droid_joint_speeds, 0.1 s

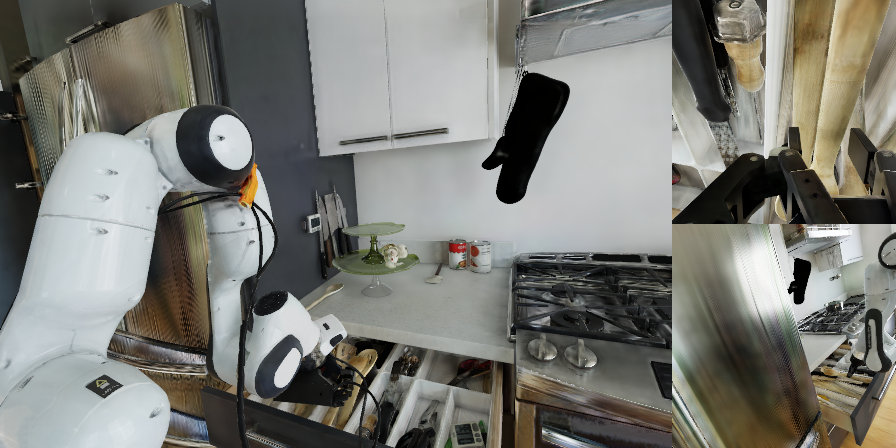R joints 0 21 -4 -158 4 210 -14, 489 -58 -76, 50 -11 -86, -5 99 -15, 36. Camera -137 -413 454, 87 46 -17, 45 -89 -9

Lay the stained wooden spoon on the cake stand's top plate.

[0.00, 0.08, 0.00, 0.03, 0.01, 0.05, 0.01, 0.58]
